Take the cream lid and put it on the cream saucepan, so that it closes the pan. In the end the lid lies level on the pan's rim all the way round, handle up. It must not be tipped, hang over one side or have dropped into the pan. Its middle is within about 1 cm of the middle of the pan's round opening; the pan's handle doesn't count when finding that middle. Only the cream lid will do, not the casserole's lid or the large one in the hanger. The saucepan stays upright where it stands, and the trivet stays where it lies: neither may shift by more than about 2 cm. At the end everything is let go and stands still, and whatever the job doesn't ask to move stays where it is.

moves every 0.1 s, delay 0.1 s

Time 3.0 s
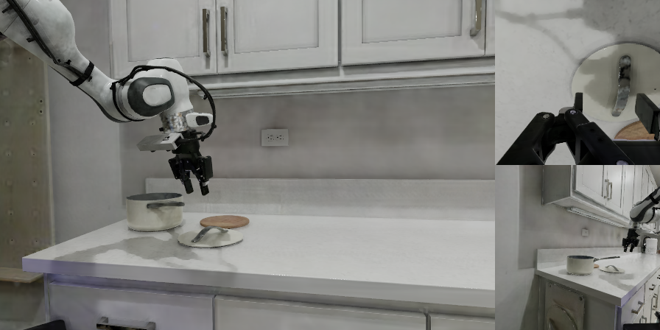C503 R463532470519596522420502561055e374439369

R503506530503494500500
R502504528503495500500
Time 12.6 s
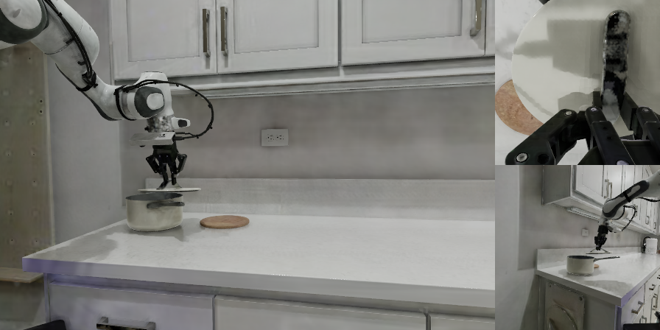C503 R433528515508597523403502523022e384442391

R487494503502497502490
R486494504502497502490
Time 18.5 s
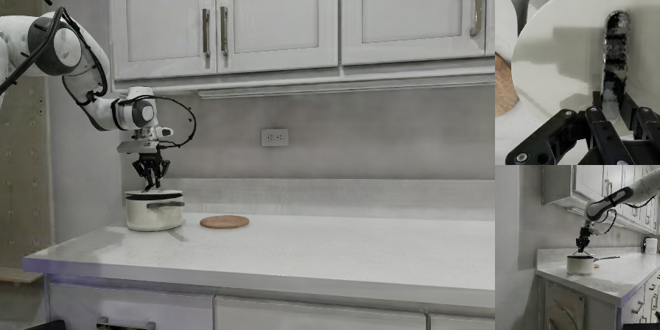C503 R414533541505597524402500520022e389449408

hold
hold
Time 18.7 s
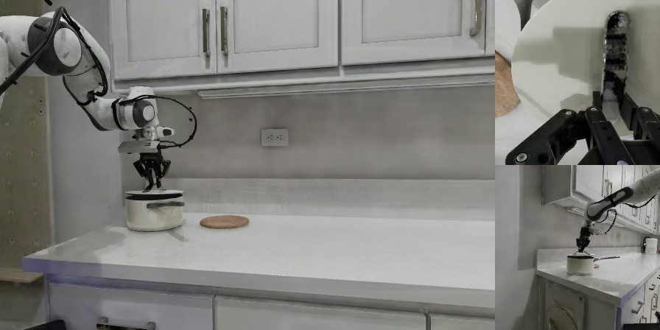C503 R414533541505597524402500521022e389449408

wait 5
R500501500
R500503500
R500504501
R500505501
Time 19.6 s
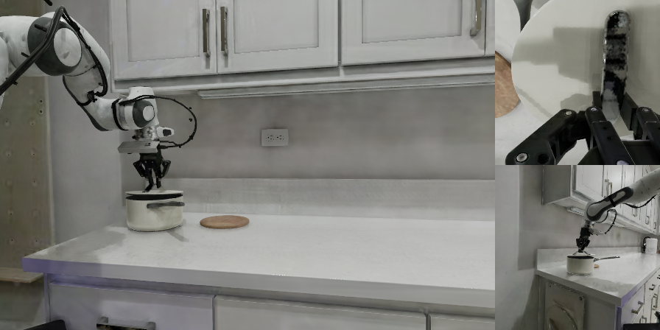C503 R414534541505597524402500520022e389450409

R500506502
R500506502
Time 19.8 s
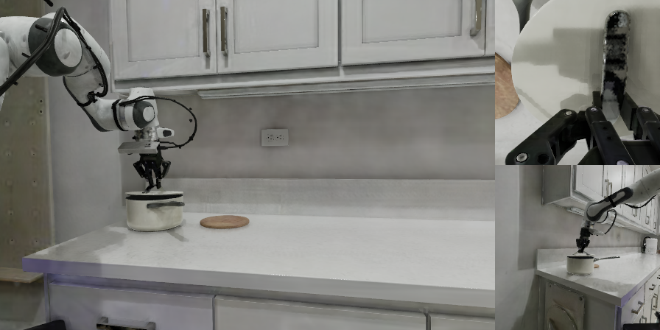C503 R414535541505597524402500520022e389450409

R500507502
R500509502
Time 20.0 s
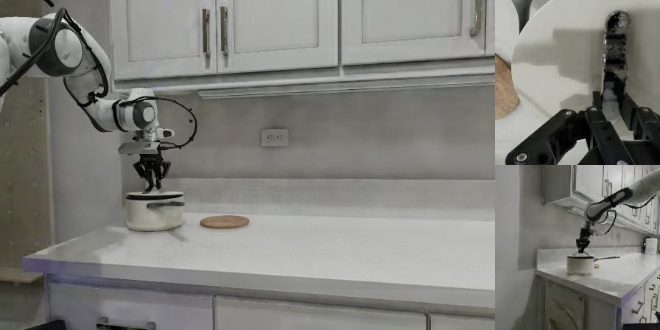C503 R414535541505597524402500520022e390450409

R500509502
R500509502
R500509502
R500509502
R500508501
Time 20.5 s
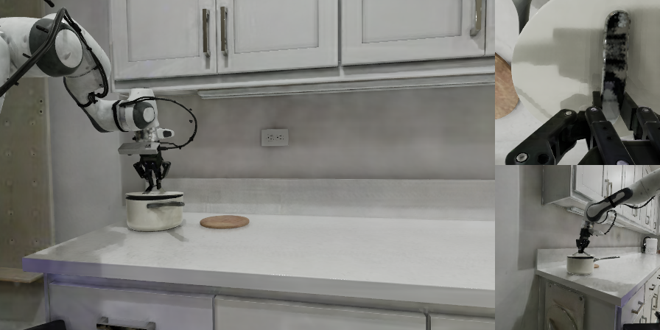C503 R414535541505597524402500520022e390450409

R500507500
R500504499
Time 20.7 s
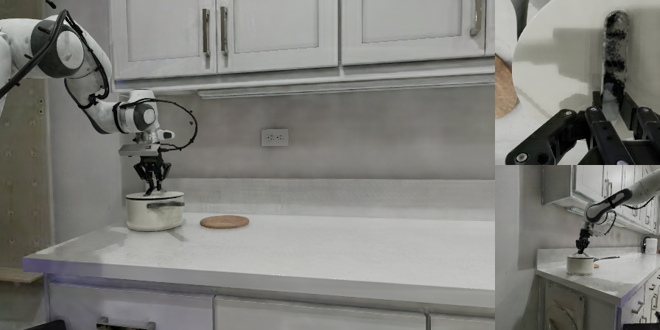C503 R414537542505597524402500520022e390450410

R500502499
hold
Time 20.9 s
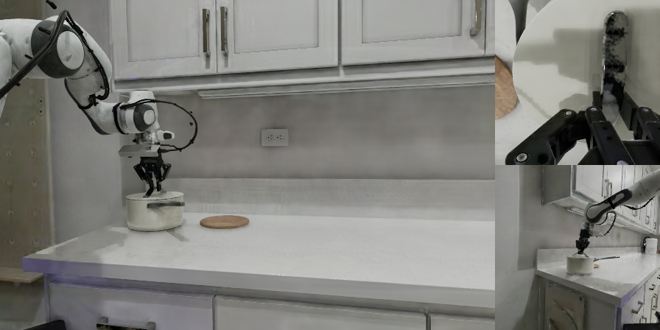C503 R414537542505597524402500520022e390450410

hold
hold
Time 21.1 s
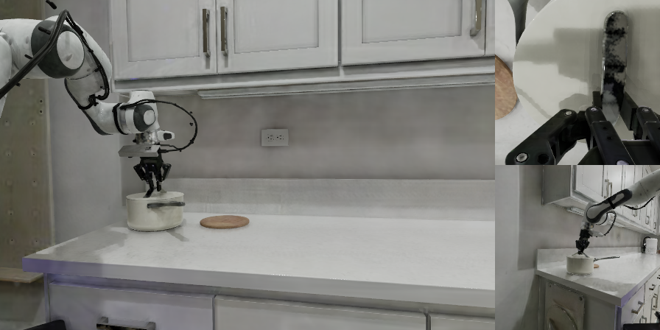C503 R414537542505597524402500520022e390450410

R500501498500500500534
R500501498500500500534
